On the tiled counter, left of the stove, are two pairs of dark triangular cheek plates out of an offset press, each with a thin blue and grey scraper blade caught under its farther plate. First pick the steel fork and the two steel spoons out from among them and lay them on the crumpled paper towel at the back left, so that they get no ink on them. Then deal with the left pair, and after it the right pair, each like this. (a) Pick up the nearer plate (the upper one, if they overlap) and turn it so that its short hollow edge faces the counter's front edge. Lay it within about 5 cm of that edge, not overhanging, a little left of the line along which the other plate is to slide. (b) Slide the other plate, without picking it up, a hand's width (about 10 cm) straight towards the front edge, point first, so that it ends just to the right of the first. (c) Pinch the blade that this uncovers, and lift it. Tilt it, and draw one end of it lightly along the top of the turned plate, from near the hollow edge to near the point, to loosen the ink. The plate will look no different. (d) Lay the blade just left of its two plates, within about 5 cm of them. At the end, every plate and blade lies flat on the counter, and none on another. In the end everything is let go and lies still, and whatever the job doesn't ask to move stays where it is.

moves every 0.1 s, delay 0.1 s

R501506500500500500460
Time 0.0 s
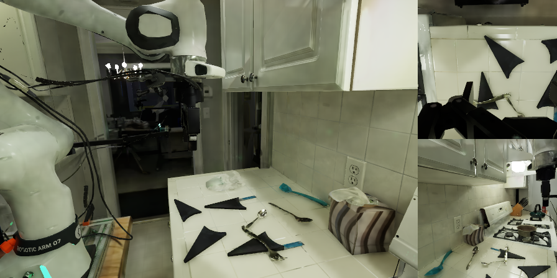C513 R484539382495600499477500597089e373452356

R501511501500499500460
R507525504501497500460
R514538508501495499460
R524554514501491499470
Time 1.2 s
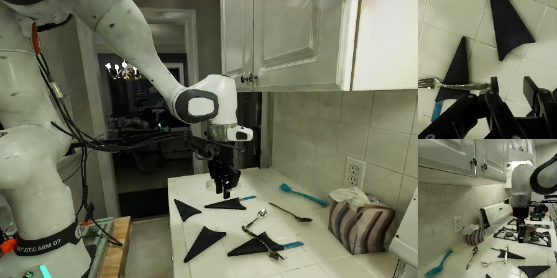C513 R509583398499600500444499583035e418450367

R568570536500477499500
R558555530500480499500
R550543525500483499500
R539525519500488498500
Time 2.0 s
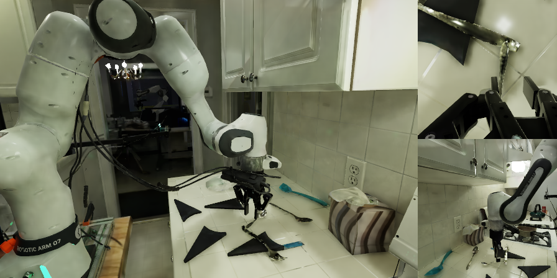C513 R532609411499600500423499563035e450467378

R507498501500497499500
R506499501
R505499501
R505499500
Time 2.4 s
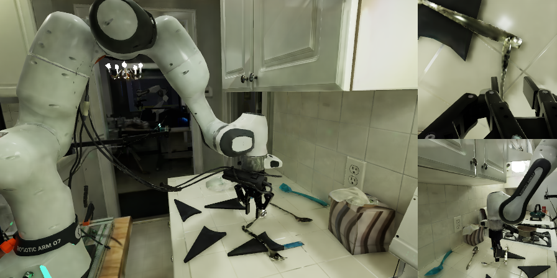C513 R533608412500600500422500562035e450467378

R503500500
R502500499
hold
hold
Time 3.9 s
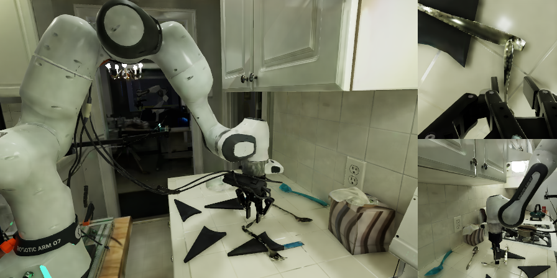C513 R533613411498600500425499566035e453470379

R504506501500504498500
R504504501500504498500
R504503501500503498500
R504503501500503498500
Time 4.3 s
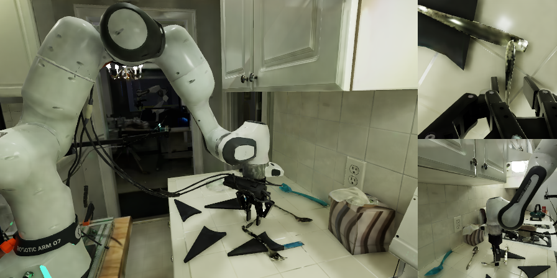C513 R533615411498600500426499567035e454471379

R504504501500503498500
R504504501500503498500
R503505501500503498500
R503505501500503498500
R503505501500503498500
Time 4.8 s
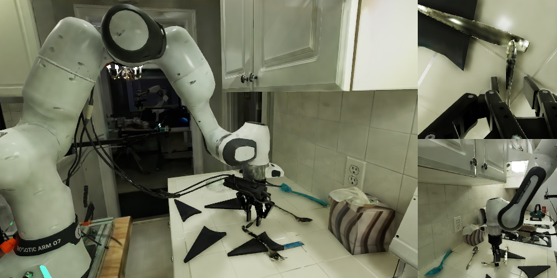C513 R533616412498600500426499567035e455471379

R504504501500503498500
R504504501500503498500
R504505500500503498500
R503505500500503498500
R503505500500503498500
R503505500500503498500
R503505500500503498500
R503505500500503498500
R502505500500503498500
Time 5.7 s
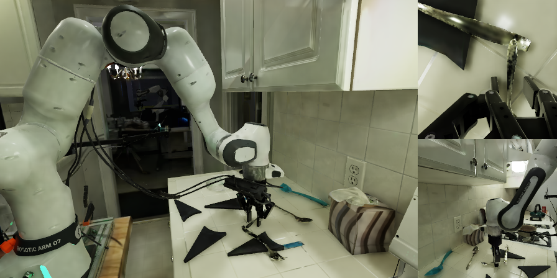C513 R534616412499600500426499567035e455472379

R501505500500503499500
R500505500
R498505500
R498505500
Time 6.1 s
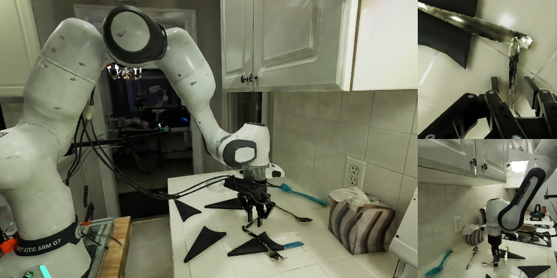C513 R534616412500600500427500569035e455472380

R498505500
R498505500500501500465
R498504500500501500465
R497504500500500500468
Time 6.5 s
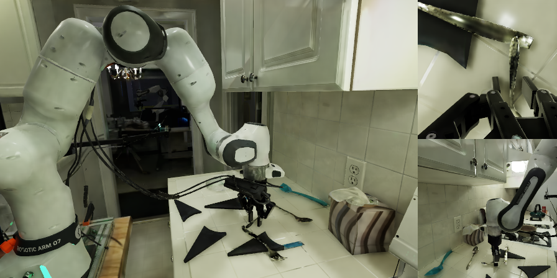C513 R535616412500600500428500569027e455472380

R497502500500501500479
R496499499500501500489
R496499499
R496499499
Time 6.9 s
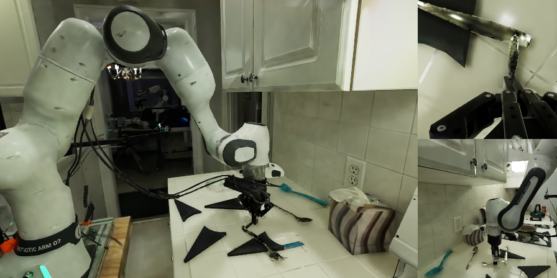C513 R535616412500600500428500569005e455472380

R496499499
R496499499
R496499499
R496499499
R496499499
R496492499
R496484499
R495475501
R495466503
R490463517
R484464529500501502496
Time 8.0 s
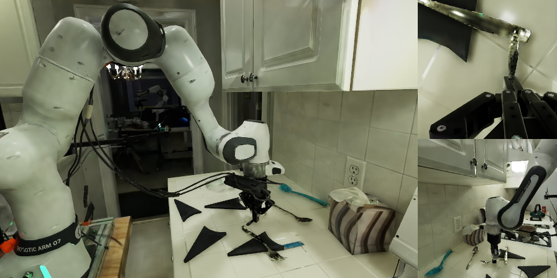C513 R536613413501600500428501569005e454471380

R476472552499502502496
R471480568499503502496
R469485581499503502496
R471488587499504502496
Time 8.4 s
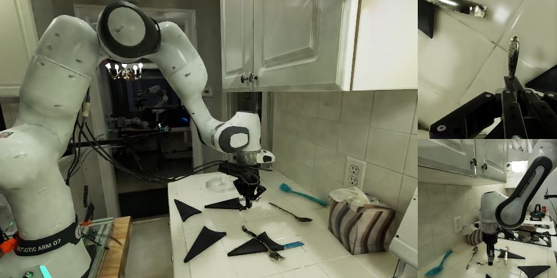C513 R530608428502600501429500571005e450469384

R474491588499504502496
R478494588498504502496
R481497587498504502496
R483498587498504502496
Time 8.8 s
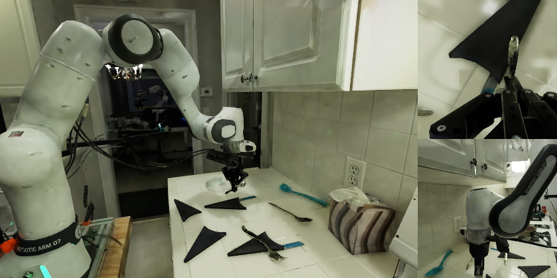C513 R521606456501600502432499573005e447471394

R486501578498503502496
R489504569497503501496
R495510549497502501496
R499514533497502501496
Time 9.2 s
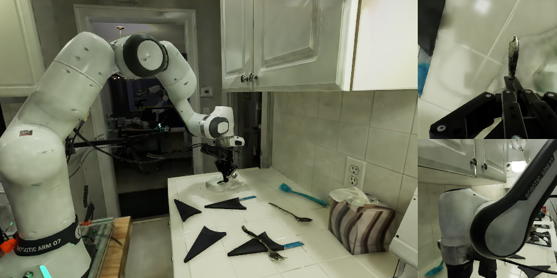C513 R514607480501600502435499576005e447478404

R503514517
R506512506
R506506501
R505500500
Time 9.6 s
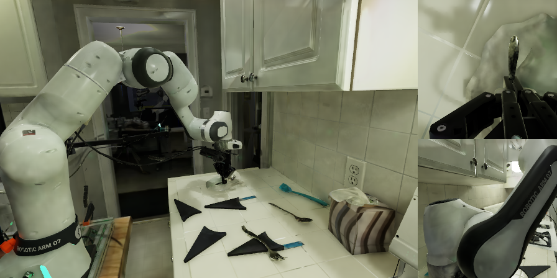C513 R513613486500600501436499576005e448484409

R505497500
R504496500
R504496500499500500519
R504496499499500500519
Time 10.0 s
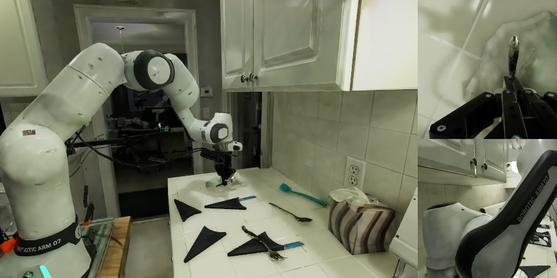C513 R514615486500600501436499577006e449485409

R504496500499500500517
R504495500499500500507
R504495500
R504495500
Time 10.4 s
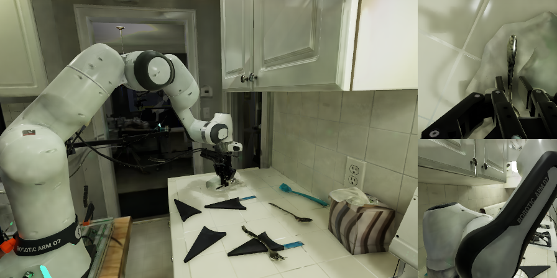C513 R514615486500600501436499577024e449485410

R504495500
R503495500
R502496499
R500498499
hold
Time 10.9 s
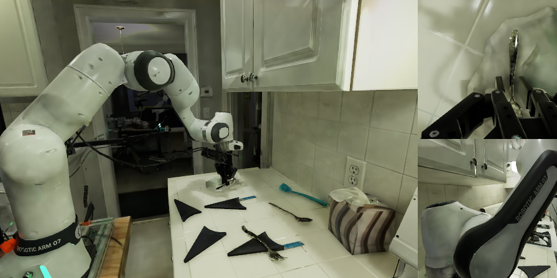C513 R515614486501600501436500577024e449485409

R498500500
R498500500
R498500501
hold
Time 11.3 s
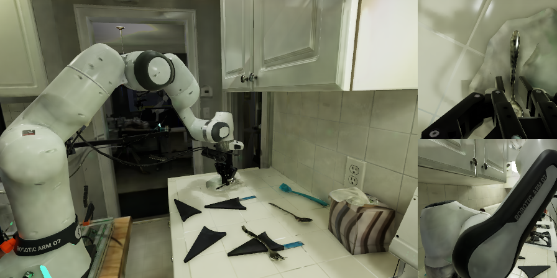C513 R515614486500600500436500577024e449485409

hold
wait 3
R500492499
R500484498500499500500
R502475487500495500517
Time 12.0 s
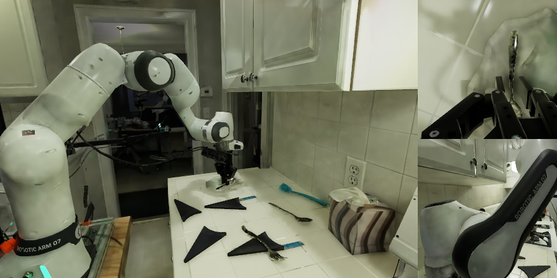C513 R515613486500600500436500577024e450485409

R503467475500490500517
R506466452500482500513
R506468432500475501500
R505477413499468501500
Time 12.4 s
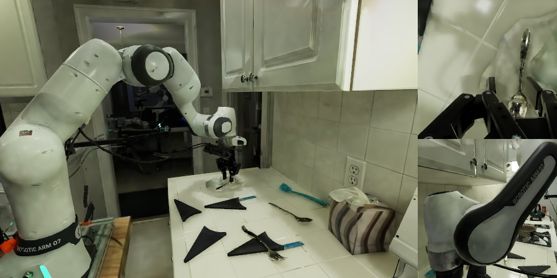C513 R518607481500600500429500571040e450481405

R505484402500464500500
R503490399501462500500
R503493400502461499500
R502494402502460498500
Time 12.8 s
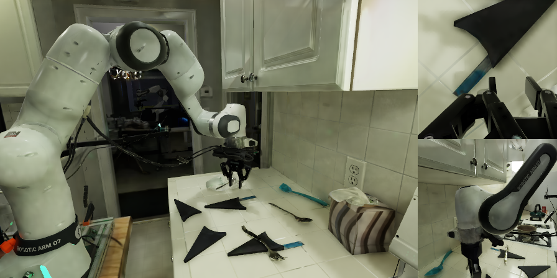C513 R524604454498600498410499544040e450472391

R503493404502460498500
R503493405503460498500
R504492406503460498500
R506495407503460497500
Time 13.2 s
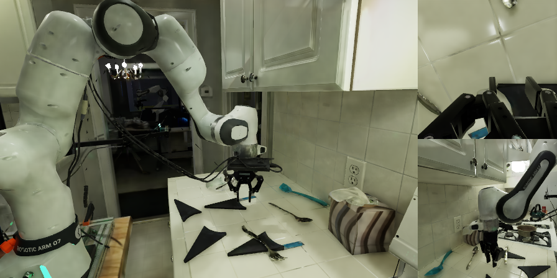C513 R528604424497600498400497507040e449466378

R506497409503460497500
R505502420502464497500
R504506430502468497500
R502507451502475497500
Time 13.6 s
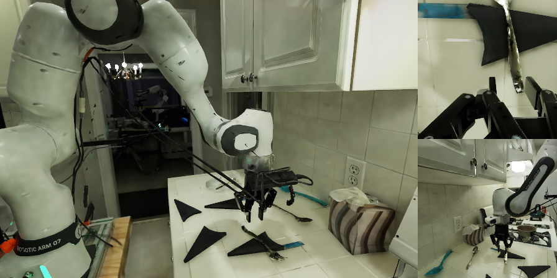C513 R532605396497600499404497471040e448464367

R500507468502481497500
R499504486502488497500
R498502497502492497500
R499501502502495497500
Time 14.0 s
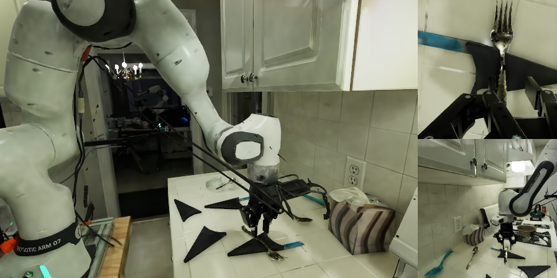C513 R532606385497600498410497456040e449464362

R499501502502496497500
R499501501502497497500
R499501500502498497500
R499501499501498497500
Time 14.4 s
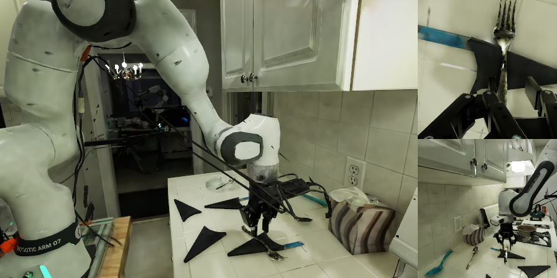C513 R532607386498600499411498454040e449464362

R498500499
R498499499
R499497499
R500496498
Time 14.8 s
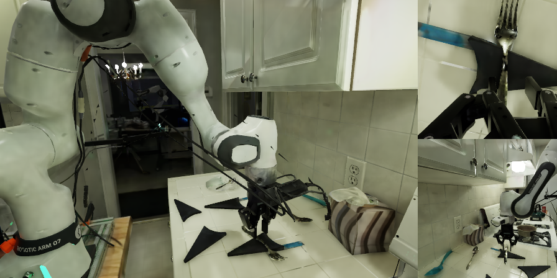C513 R532608386500600500412500452040e449464362

R500496498
R499497498
R499499499
hold
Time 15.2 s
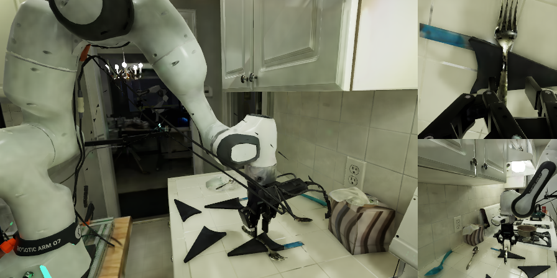C513 R532607385501600500412500452040e448463362

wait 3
R503505502500502501500
R505508503500504501500
R505509504500504501500
R505512504501504501500
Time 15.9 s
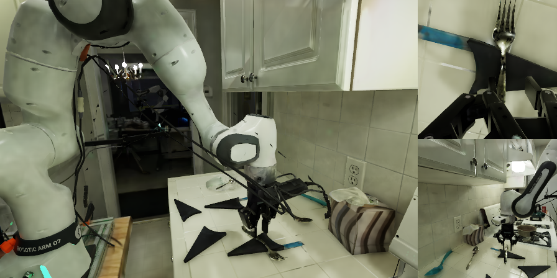C513 R532607385500600499412500453040e448463362

R506514505501504501500
R506516504501504500500
R507517505501504500500
R508516505501503500500
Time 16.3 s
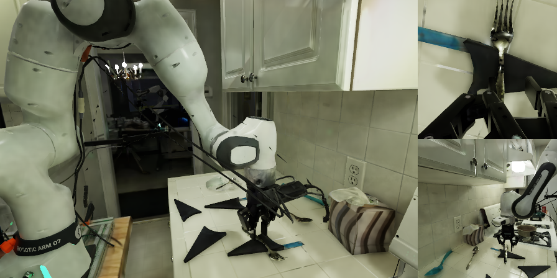C513 R531609385500600499411499453040e449464362

R508515505
R509513505
R509511505
R509509504
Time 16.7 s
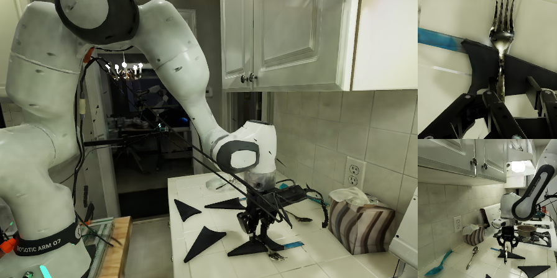C513 R531611385499600500411499454040e450465362

R509508504
R509508504
R508507504
R506506502
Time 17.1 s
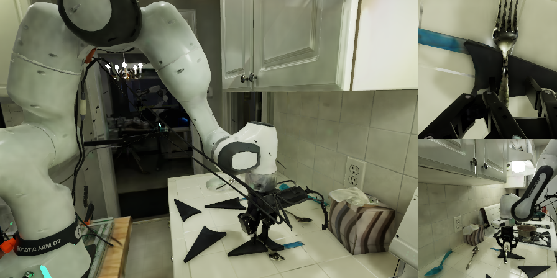C513 R532612386499600500411500455040e451466363

R503503501
hold
hold
R499498499
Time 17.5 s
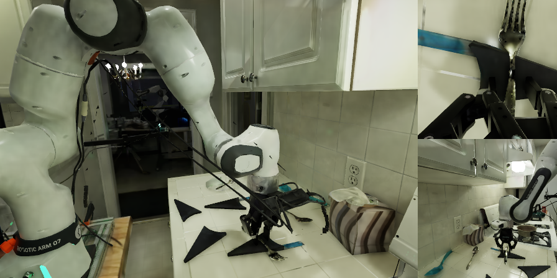C513 R534614386499600501410500456040e453467363

R499498499
R499498499
R499498499
R499498499
R499498499
R499498499
R499498499
R499498499
R499498499
R498498499
R498499499
R498499499
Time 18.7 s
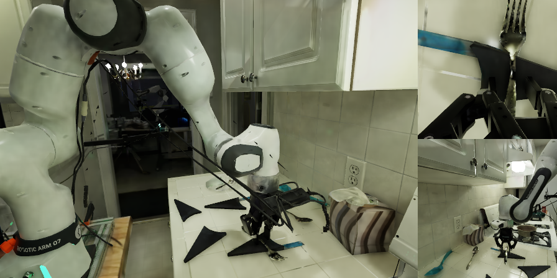C513 R534613386500600500410500456040e453467363

R497500499
R497500500
R497500500
hold
hold
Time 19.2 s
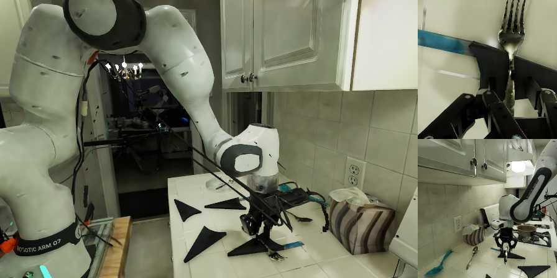C513 R533613386500600500410500456040e453467363

hold
hold
hold
R501501500500500500461
R501501500500500500461
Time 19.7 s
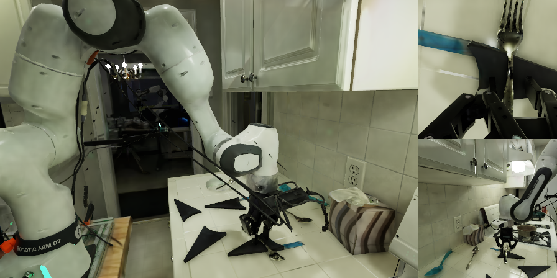C513 R533613386500600500410500456038e453467363

R501501500500500500464
R501501500500500500474
R501501500500500500485
R501501500500500500491
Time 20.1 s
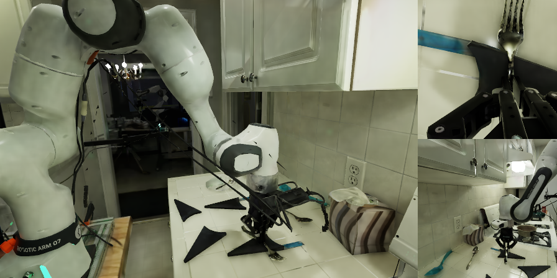C513 R533613386500600500410500456010e452467363

R501501500500500500491
R501501500500500500491
R501496500
R501491500
R500482503500501500491
R499474506500502500491
R495471520500507501491
R489471533500512501491
